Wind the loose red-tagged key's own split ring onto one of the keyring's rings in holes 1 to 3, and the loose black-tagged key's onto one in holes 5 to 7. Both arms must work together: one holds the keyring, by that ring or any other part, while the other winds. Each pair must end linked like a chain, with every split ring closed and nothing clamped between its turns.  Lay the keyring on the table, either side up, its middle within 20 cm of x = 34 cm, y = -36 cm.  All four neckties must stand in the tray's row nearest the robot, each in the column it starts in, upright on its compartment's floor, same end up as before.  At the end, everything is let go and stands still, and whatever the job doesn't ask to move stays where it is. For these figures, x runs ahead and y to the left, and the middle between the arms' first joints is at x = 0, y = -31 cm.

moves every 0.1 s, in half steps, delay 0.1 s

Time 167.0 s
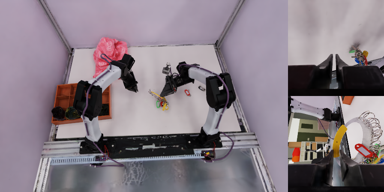C562 R519700358406517470509596528017 L485717377533593514589465528008

R500506500
R500504500
R500504500
R500504500
R500504500
R500506500501498498490
R501506498503496495490
R499508498508490493490
R499510498514486490490
R499510498523480485490
R499512490528474481490
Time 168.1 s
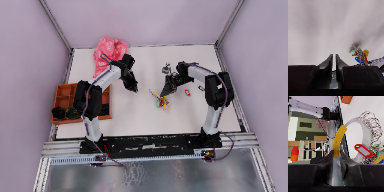C562 R519701359407521468510594532017 L485717377533593514589465528008

R501516483533468477490
R502522480537466476490
R508526479539464476490
R511530480540464475490
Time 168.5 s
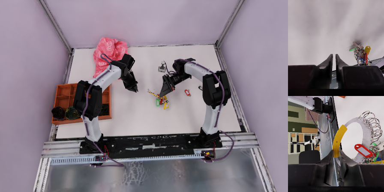C562 R518703357415534460512587548017 L485717377533593514589465528008

R514532483545464476490
R514532485547464475490
R517534488550466478490
R518528490555466481490
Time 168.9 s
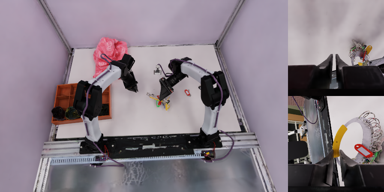C562 R518708354425549455511577563017 L485717377533593514589465528008

R518526497559468486490
R518526499564468489490
R519532500564468491490
R518538505566470490490
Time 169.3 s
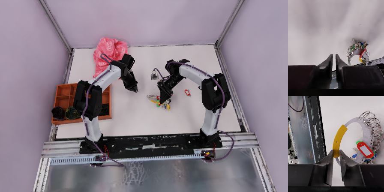C562 R520712352434562457505561579017 L485717377533593514589465528008

R516542512567472492490 L507502502
R513542517567474494490 L513502502
R511540524564478497490 L522504504
R509538529562480498490 L529506506
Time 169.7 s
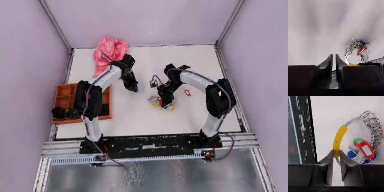C562 R522718349441572465497542591017 L486717376533593514590465527008

R506532534556484500490 L536508510
R502530535552486499490 L543510516
R500526535548488500490 L552510520499496498500
R498524536548490500490 L556510520
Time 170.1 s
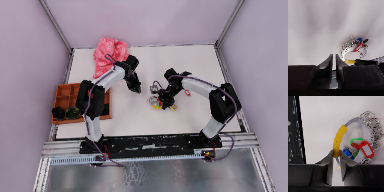C562 R523723349442577474492526596017 L492719376533593512590465526008

R498522534546490501490 L555512521
R500522534542492500490 L550512518
R500518534535496498490 L536508516
R500520534532498496490 L528506517
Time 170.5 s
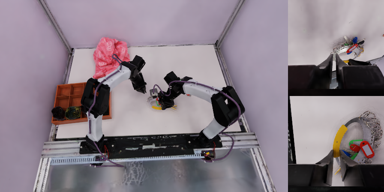C562 R523727349441579481488514598017 L499720376534593511590464526008

R501520531530498497490 L526506517
R502514529528498496490 L520504517
R502508527524500497490 L522506516
R504506526520500496490 L519506515
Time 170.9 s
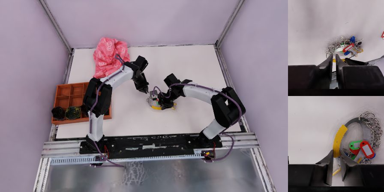C562 R522729350441579485487509599017 L502721376534593511590464526008

R504504526519500494490 L520506517
R504504526517500495490 L522508516
R504504526517500495490 L524508516
R503504522515500495490 L523508514
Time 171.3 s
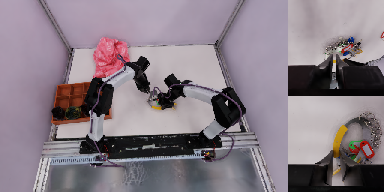C562 R523729351442580488487506599017 L504722377534593511590464526008

R501502516512498498490 L517504514
R501500510508498500490 L510502514
R499498502 L507502515
R498494501 L507502517
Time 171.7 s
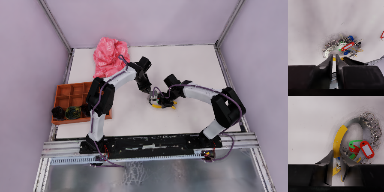C562 R523730354443582492487501599017 L506722377534593511590464526008

R498494499 L507502515
R498494499 L504502513
R498494499 L502502508
R498494499
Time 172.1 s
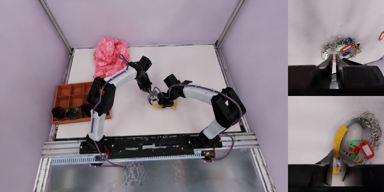C562 R523730354443582492487501599017 L506723378534593513589464527008

R498494499
R498496499
R498498499
hold
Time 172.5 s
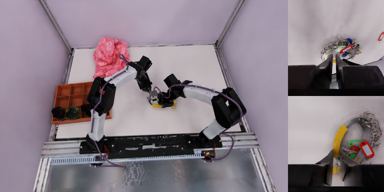C562 R523729354443582492487500599017 L506723379534593513589464528008

hold
hold
hold
hold
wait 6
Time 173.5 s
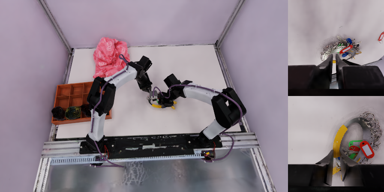C562 R523729353442581492487501599017 L506723379534593513589464528008

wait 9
L500504500
L502508499
L502512499
L502516499
L502518499
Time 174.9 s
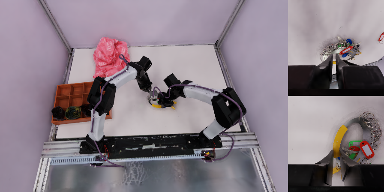C562 R523729353442581492487501599017 L507723379534593513589464528008

L503520497
L502524493
L501526491
L499526490
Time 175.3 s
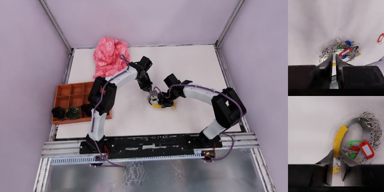C562 R523729353442581492487501599017 L508724380535593514589463527008

L498526488
L496526489
L496524489
L496524489
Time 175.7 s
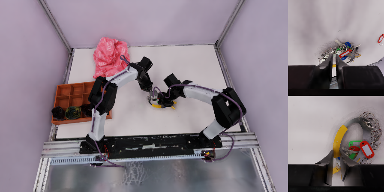C562 R523729353442581492487501599017 L508725380535593515589462527008

L496524487495500504500
L496522487495500504500
L496520487
L496518487
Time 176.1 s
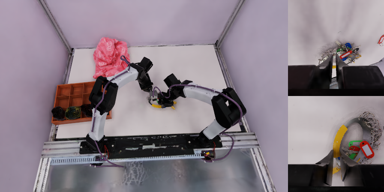C562 R523729353442581492487501599017 L508726380534593514589463527008

L496514487
L494514487
L495514489
L495510491
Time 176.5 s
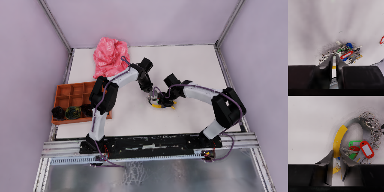C562 R523729353442581492487501599017 L508728379534593513589464527008

hold
hold
hold
hold
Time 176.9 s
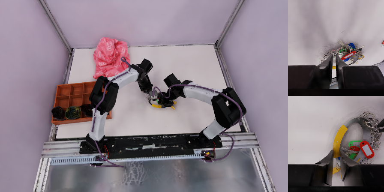C562 R523729353442581492487501599017 L508729379533594512589465527008

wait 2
L500500500
L500502500
L501502502
L502502501
L502504501
L502504501
L502506501
L501506502
L500506500
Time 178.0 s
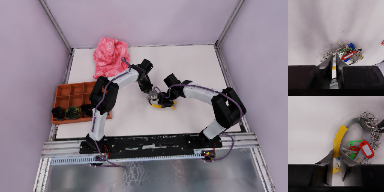C562 R523729353442581492487501599017 L508729379534593513589464527008

L500506500
L500506500
L500506500
L500506500
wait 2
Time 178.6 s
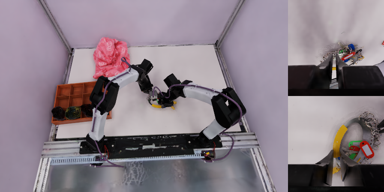C562 R523729353442581491487501599017 L508729379534593513589464527008

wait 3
L499502496
L499504496
L501504496
L501504496
L500504494
L498504494
L496504495
L496504495
L496502495
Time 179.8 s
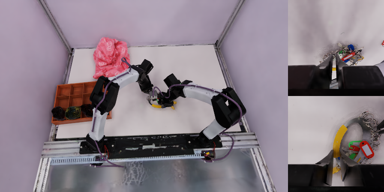C562 R523729353443581492487501599017 L508730379534593513589464527008

L496502495
L496502495
L496500495
L496500495
L496500495
L496500495
L496500495
L499498496
